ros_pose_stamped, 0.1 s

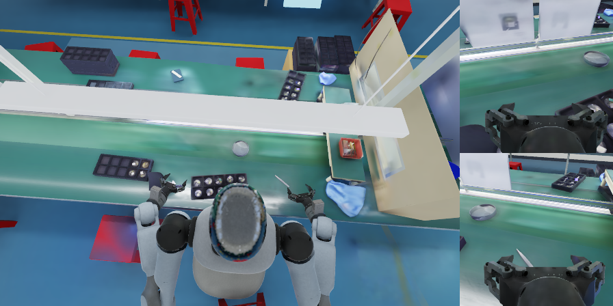R 297 -339 124, 79 19 -58, 25 -97 2, 103. L 297 326 128, 78 -22 -59, -28 -96 0, 103. Camera -34 18 1237, 41 2 -91, 8 -100 1
right_pose: {position: {x: 0.2969, y: -0.3394, z: 0.1242}, orientation: {x: -0.883, y: -0.114, z: -0.453, w: 0.050}}
right_gripper: {position: 0.1032}
left_pose: {position: {x: 0.2973, y: 0.3260, z: 0.1278}, orientation: {x: 0.882, y: -0.125, z: 0.450, w: 0.062}}
left_gripper: {position: 0.1032}

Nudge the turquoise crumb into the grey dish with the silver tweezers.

right_pose: {position: {x: 0.2991, y: -0.3380, z: 0.1198}, orientation: {x: -0.879, y: -0.128, z: -0.456, w: 0.059}}
right_gripper: {position: 0.0939}
left_pose: {position: {x: 0.3011, y: 0.3162, z: 0.1235}, orientation: {x: 0.888, y: -0.133, z: 0.436, w: 0.062}}
left_gripper: {position: 0.0979}
